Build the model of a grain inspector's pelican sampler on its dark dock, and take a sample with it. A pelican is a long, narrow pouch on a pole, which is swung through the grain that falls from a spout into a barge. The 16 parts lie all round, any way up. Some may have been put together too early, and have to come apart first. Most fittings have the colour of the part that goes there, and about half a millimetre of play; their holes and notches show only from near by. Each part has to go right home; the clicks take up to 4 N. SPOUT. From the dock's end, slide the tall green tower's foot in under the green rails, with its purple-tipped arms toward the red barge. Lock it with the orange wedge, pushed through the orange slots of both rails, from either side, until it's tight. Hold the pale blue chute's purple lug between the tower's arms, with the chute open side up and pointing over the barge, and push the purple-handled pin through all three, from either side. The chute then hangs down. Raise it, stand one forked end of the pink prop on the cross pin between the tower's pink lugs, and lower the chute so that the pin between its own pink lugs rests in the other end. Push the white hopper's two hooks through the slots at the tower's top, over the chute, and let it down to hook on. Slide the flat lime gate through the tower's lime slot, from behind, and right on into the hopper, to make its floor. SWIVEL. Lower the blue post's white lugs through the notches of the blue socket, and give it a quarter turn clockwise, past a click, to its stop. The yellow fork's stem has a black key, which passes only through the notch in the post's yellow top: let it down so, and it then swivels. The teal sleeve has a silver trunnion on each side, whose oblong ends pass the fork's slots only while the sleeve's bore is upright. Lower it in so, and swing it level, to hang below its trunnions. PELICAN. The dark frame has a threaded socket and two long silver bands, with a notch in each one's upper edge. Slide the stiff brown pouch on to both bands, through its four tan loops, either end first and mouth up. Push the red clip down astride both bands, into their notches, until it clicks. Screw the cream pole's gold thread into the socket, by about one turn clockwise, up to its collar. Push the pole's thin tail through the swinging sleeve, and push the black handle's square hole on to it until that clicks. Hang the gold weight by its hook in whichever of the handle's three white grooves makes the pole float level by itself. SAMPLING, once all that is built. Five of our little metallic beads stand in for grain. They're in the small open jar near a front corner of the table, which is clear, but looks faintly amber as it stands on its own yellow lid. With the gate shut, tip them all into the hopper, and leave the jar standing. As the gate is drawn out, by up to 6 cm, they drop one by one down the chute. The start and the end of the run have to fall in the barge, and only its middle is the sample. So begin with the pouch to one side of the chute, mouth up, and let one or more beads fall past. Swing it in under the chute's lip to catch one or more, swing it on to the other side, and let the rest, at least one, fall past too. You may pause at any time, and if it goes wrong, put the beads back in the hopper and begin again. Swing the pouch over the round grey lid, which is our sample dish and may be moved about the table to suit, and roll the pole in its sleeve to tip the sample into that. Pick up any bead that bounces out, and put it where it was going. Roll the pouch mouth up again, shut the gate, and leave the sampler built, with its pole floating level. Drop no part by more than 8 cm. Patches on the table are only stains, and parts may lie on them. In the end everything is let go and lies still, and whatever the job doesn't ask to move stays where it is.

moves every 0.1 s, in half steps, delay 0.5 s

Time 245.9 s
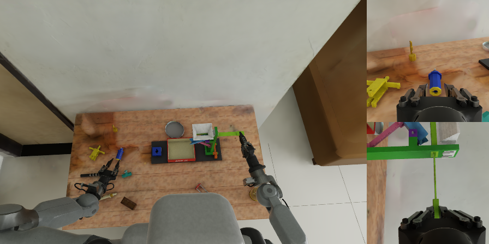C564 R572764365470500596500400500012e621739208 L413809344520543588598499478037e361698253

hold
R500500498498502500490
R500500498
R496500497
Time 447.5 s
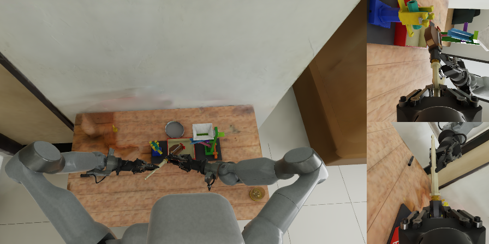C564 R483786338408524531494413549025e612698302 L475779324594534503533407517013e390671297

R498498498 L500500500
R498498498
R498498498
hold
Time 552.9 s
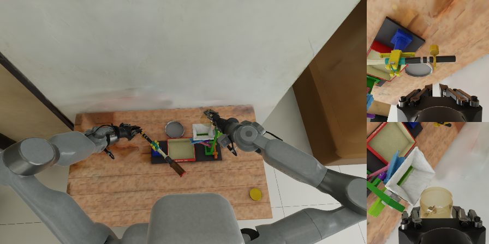C564 R531744375465568564441431542060e630675272 L450776375550571549430500572015e396649291

R492510485520498489490
R492510487520498487490
R491508489520498487490
R490510486520496487490e493520523
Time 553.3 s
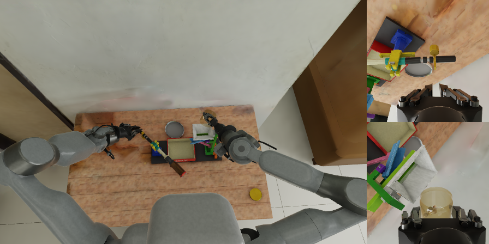C564 R531742375470559575435430529060e631676272 L450776375550571549430500572015e396649291

R490510486520496487490e504554517
R494514485517500490490
R496514485517500490490
R496516485517500490490
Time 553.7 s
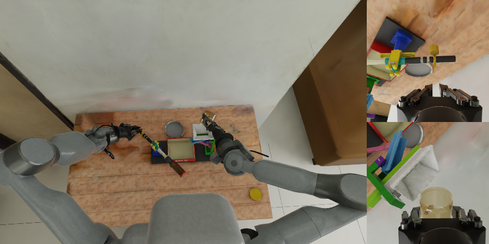C564 R531742374475548584430431518060e629676275 L450776375550571549430500572015e396649291

R496514485517500490490e503588494
R496514485517500490490e501580494
R498516486517502490490
R496514485517502490490
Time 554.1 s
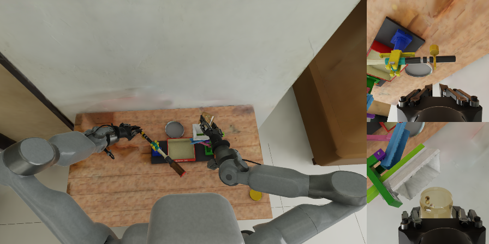C564 R529741373478535591423437505060e629685278 L450776375550571549430500572015e396649291

R492510487519500491490
R494510487520498489490
R496512487518500488490
R495508489520500489490
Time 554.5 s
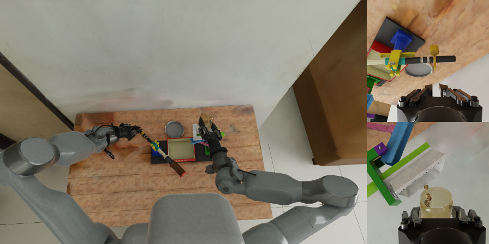C564 R528740371480521596418443496060e630701278 L450776375550571549430500572015e396649291

R493508489519500491490e493548491
R497510492517500490490e494546487
R499512494509500493490
R499510494511502493490
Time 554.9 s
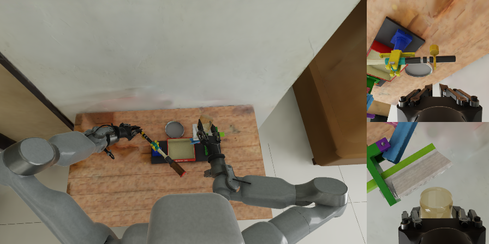C564 R527739369481507598414451487060e629710278 L450776375550571549430500572015e396649291

R495498491517500492490
R495506493511500493490e496538481
R500510498e501530480
R502508498
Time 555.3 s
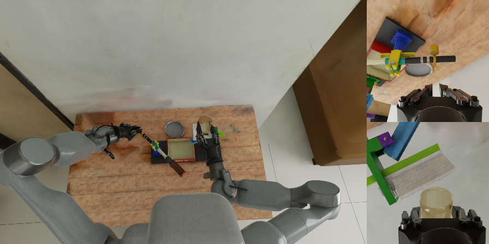C564 R526739367480495598411460480060e627717277 L450776375550571549430500572015e396649291

R498504498
hold
hold
hold
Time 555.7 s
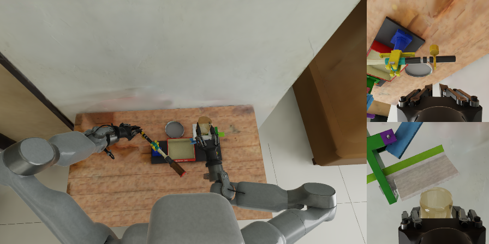C564 R526738366480487597409466477060e627721275 L450776375550571549430500572015e396649291

hold
hold
R505506507485500508490
R508510513470500514490
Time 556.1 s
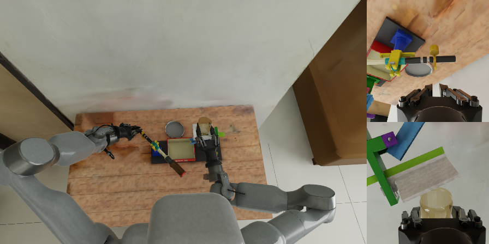C564 R526739366481487597409466477060e627722274 L450776375550571549430500572015e396649291

R508496515469500518490
R508490515469500518490e517480480
R508492515469500518490e515484476
R510490514469502520490
R510494514467502520490
R508486515469500520490
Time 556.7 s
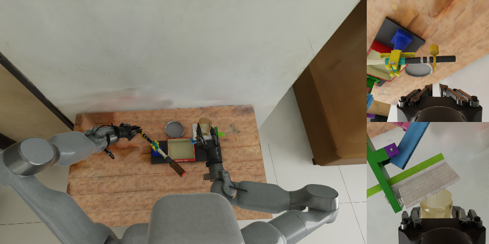C564 R527743367481501598411457484060e628720273 L450776375550571549430500572015e396649291

R510482517469500518490
R512482518469502518490
R511480520471502518490e505488497
R509484519471502518490
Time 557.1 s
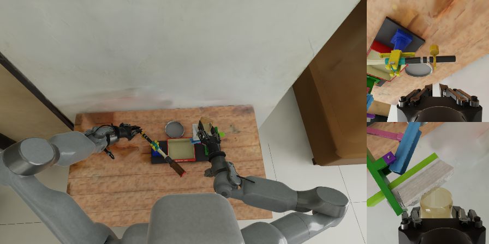C564 R528745370480524595418443498060e630716271 L450776375550571549430500572015e396649291

R512486518469504518490
R512488518467504518490
R508484517469502518490
R506486517467502520490
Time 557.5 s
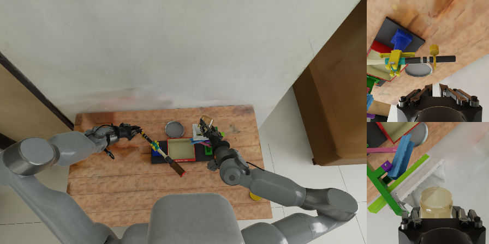C564 R529746371475545586426434513060e632711270 L450776375550571549430500572015e396649291

R506488515467502520490
R506488515467502518490
R503490510467502518490
R501490510467502520490
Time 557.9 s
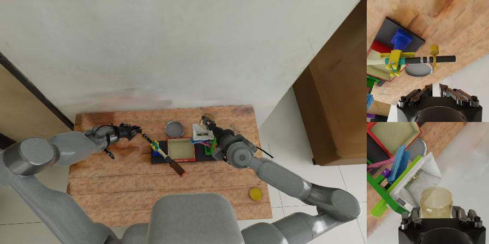C564 R530746373469562572435431531060e632710271 L450776375550571549430500572015e396649291

R499490508467502520490
R501492508467504520490
R497492506465502519490e486488532
R497492504465502519490e486484532
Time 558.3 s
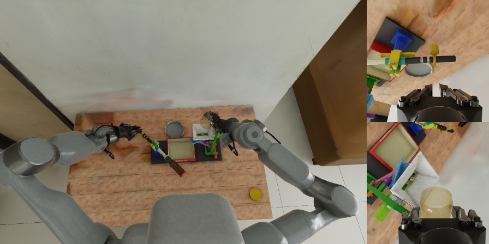C564 R531746374461574555444434549060e630710275 L450776375550571549430500572015e396649291

R501492506465502517490
R498494502465502517490
R496494501465502519490
R494494499465500519490e484480530
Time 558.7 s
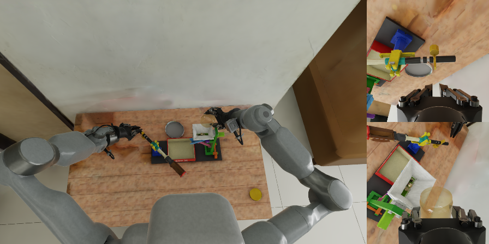C564 R531746374451579536453441566060e627710280 L450776375550571549430500572015e396649291

R502478498465500517490e486468528
R518464500468502516490
R538430501482504512490
R557414498493506505490
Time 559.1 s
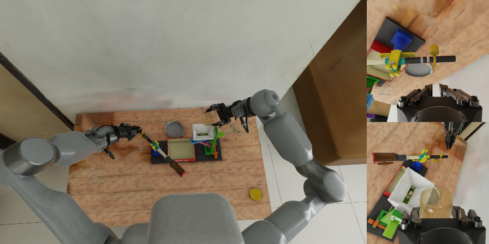C564 R531745373441579516461455580060e624709287 L450776375550571549430500572015e396649291

R569442481500512502490
R571486467500516502490
R563518450495516505490
R539514467495510505490e532488440
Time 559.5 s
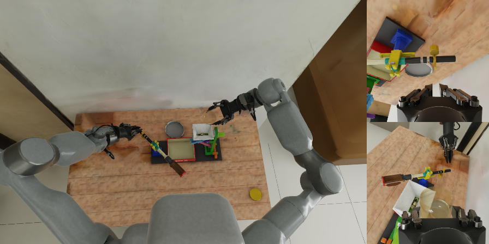C564 R532741371431573497465470589060e621704291 L450776375550571549430500572015e396649291

R537524467495512503490e528488439
R538530461497514504490
R547536450495516507490
R533530462495512505490
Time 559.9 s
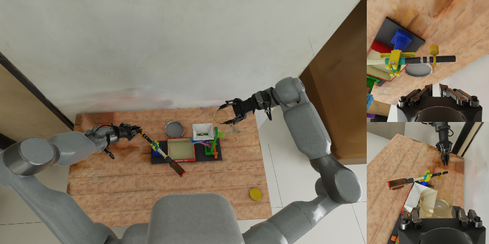C564 R543732367429570501472471592060e628696282 L450776375550571549430500572015e396649291

R533532462495512503490
R534534456495512505490
R545542448493516507490
R533530462495512505490
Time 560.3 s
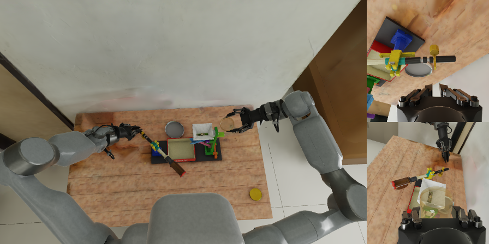C564 R550737359427568505481472594060e634695269 L450776375550571549430500572015e396649291

R533532462495512505490
R534534458495514505490
R545544448493516505490
R531528462495512505490
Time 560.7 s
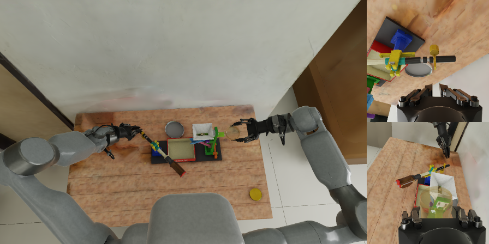C564 R557743352425565509490474596060e638696257 L450776375550571549430500572015e396649291

R531530462495512505490
R534534456495514505490
R543544447493516507490
R531530462495512505490
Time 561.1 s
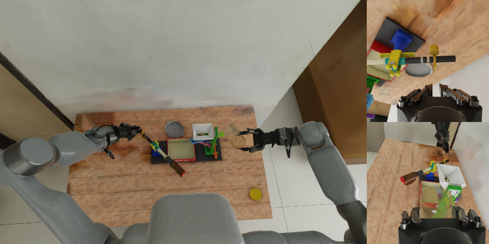C564 R563750344424563514499477597060e639695244 L450776375550571549430500572015e396649291

R531530462493512505490
R534532458495514505490
R543542449493516507490
R531530462495512505490
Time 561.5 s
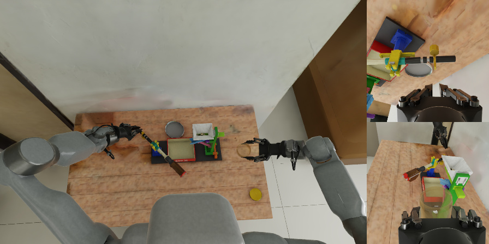C564 R570756336423561519508479598060e639694233 L450776375550571549430500572015e396649291

R531530464495512505490
R536534458495514505490
R545542450493518507490
R533528464495514505490
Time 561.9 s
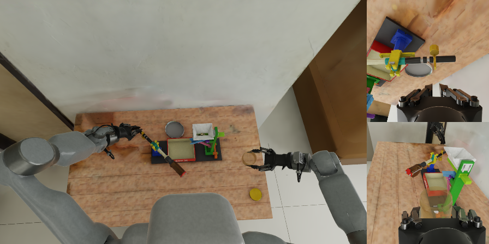C564 R575762330422559523515482597060e638692224 L450776375550571549430500572015e396649291

R533530464495512503490
R536534460495514505490
R545542450493518507490e487500462
R533530464495514505490e490504470
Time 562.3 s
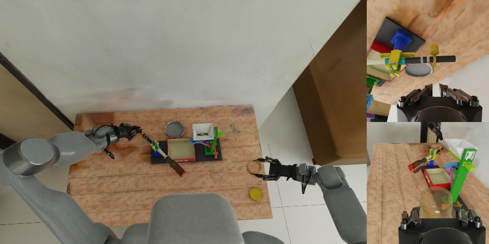C564 R583769321422556528525486596060e636689216 L450776375550571549430500572015e396649291

R531526468497512506490
R535530462497514506490
R545542452493518505490
R531530466495512505490
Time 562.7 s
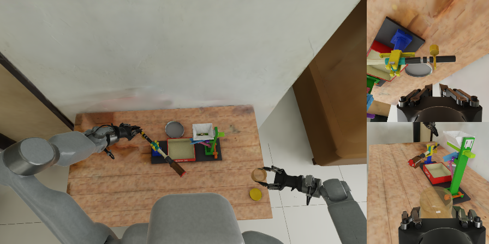C564 R589775313423554533533490594060e635687210 L450776375550571549430500572015e396649291

R524538469495512505490e494520481
R522550469495514505490e493530481
R525558463495516507490
R519536480497512504490
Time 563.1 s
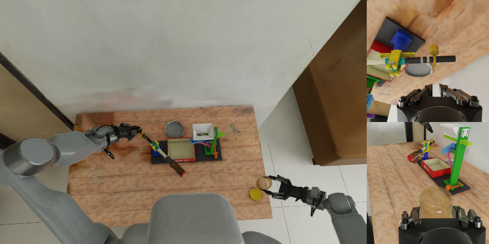C564 R596781306424552538541493591060e633687206 L450776375550571549430500572015e396649291

R494540501498506502490
R474548517e503544506
R466554514e503552506
R477536521502504502490
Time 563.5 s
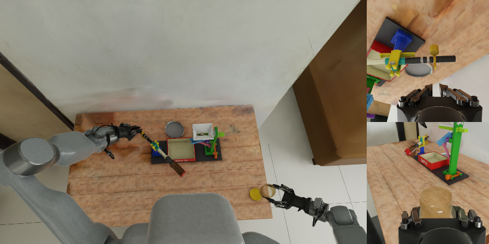C564 R601790298425551543549498587060e632690203 L450776375550571549430500572015e396649291

R484532516
R486530510
R491526507e496538497
R493522507e490544486
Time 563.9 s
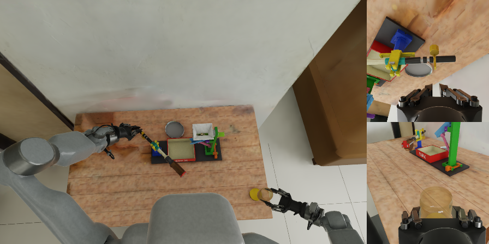C564 R600800297427551544552501586060e633694204 L450776375550571549430500572016e396649291

R496512512
R497510508
R497510504
R497510504e488534484
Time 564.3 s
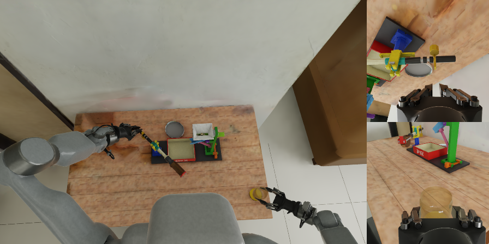C564 R597807299427551545553501585060e633699206 L450776375550571549430500572016e396649291

R497510504e485540480
R499506508
R499506506
R500504502
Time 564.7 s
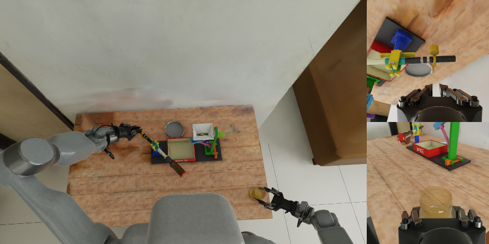C564 R596810300427551545553501585060e632704205 L450776375550571549430500572016e396649291

Re495516493
Re495514493
hold
hold
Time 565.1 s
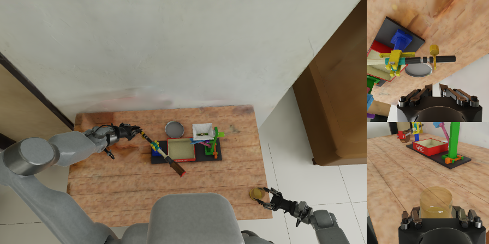C564 R595811300427551545553500585060e631709203 L450776375550571549430500572016e396649291

R500502500500500500524
R500502500500500500524
R500502500500500500521
R500498502502500500507
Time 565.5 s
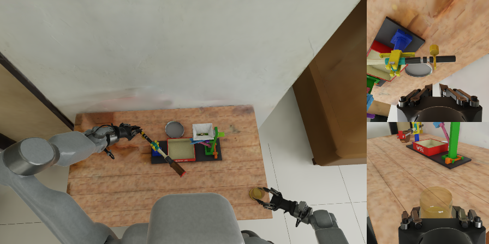C564 R595812301427551546553500585060e630710202 L450776375550571549430500572016e396649291

hold
hold
hold
hold
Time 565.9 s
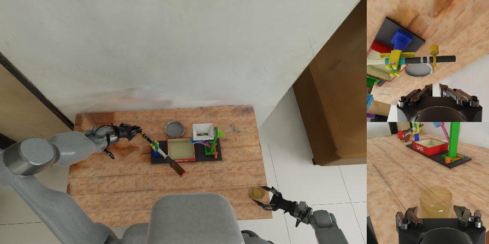C564 R595812300427551545553501585076e630710202 L450776375550571549430500572016e396649291

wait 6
R509494495 L498502502499506504500
R518488488 L498502502501512508500
R524486487 L495504505503514510500
R524486487e485512478 L495504503503512508500
R519480491e483514474 L495504503501510506500
R516472498 L496504501501510506500
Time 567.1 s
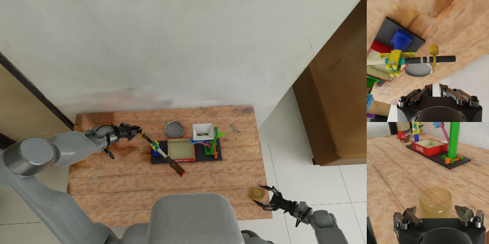C564 R596812300427550546553500585082e630710202 L450776375550572548431500572016e397649291

R512470498 L495504503501510506500
R509470493 L495504503501510506500
R509472493 L495504503501508506500
R509470493e492496483 L498504502501508506500
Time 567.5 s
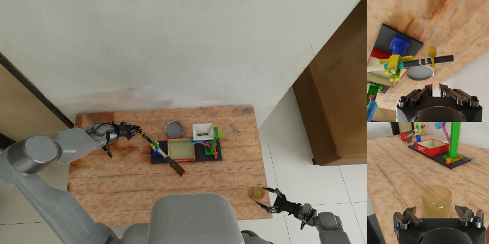C564 R599809297426551545552500585082e629710199 L449776375550574545438495578016e399648292

R507480495e493500489 L500502500501506504500
R502478502 L498502502502506502500
R497474504 L498504502499508504500
R495468505500498502500 L495504503499508504500
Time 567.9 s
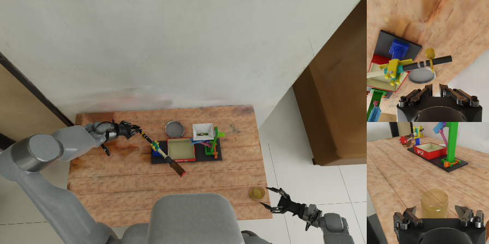C564 R602805297427550546553500585082e627710196 L449777375550575542443493582016e400648293

R495468503 L497502504501506504500
R495468505 L498502502501506506500
R493468505 L498504502501508506500
R495468503500498500500e506472503 L498502502501508504500
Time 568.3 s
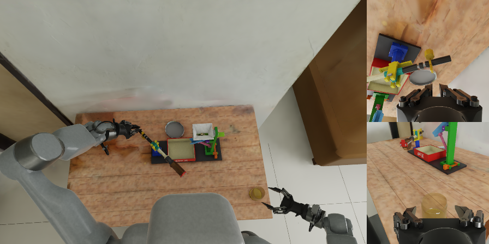C564 R603800296427550546553500585082e626709193 L449777375550577540448490585016e402648294

R495472503e509468507 L496502501501506504500
R490480511498496500460 L498504502501506504505
R483484518498494502460 L498504502501508504505
R481484524500492502464 L496504501499508504500
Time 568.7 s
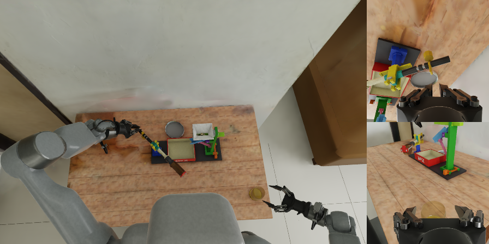C564 R602794298426550545552500585082e626707193 L449778376550578538452488587016e403648295

R481486524500492502483 L498502502499508506500
R480484526500494500494 L497502504501508506500
R478484527502494500500e518482531 L498502502501508504500
R478484527502492502500e519480535 L496504501501508504500
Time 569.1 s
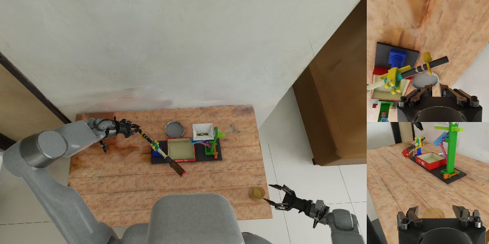C564 R601789299425550544551501586063e627703193 L448778376549579536457486589018e404648296

R481490520498492502500 L498504502501506504500
R483492520498494500500 L498502502501506504500
R483492522500494500500 L498502502501508504500
R478490525500492500500 L498504502499508504500
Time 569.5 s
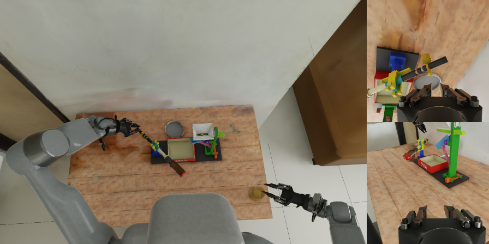C564 R598787303423550541548501588037e629702198 L448778376549581533462485591020e406648297

R478490527500492502500 L498504502499506504500
R478488527500492502500 L497502504501506506500
R478492525500492500500e515488538 L498502502501508506500
R478492525500492500500e513486538 L498502502501508504500
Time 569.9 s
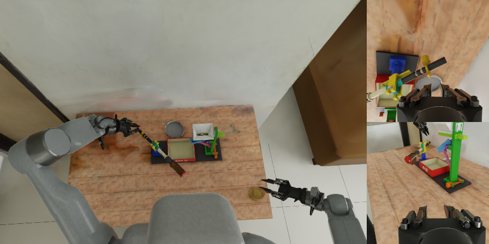C564 R595785307421549537544502590037e632700203 L448779376548582532467483593020e407648298

R479492523498494500500 L496504501501508504500
R481492524498494500500 L498504502501508504500
R479490523500492500500 L498502502501508504500
R476488525500492500500 L498502502501506504500
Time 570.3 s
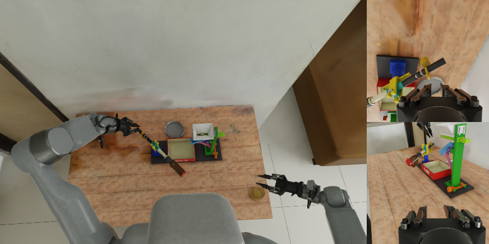C564 R591783312419549533539502592037e634700209 L448779376547583530472482594020e409648299

R478488525500492500500 L498504502499506506500e496504501
R478488525500492500500 L498504502499508506500e494506501
R478488525498492500500 L499500504502508502500
R478486525498492500500 L499502504502508502500
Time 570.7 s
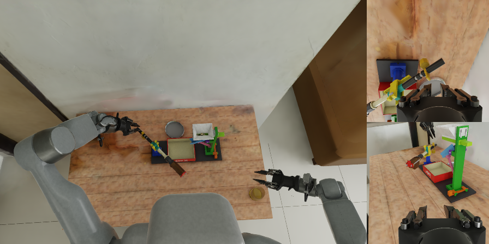C564 R587782316418550529535503594037e636698215 L447780377546584528478480596020e410648299

R478486525500494498500 L500502502501506504500
R478486525500494498500 L500502502501506504500
R477486523500492498500 L500502502501508504500
R477486523500490498500 L497502504501508504500
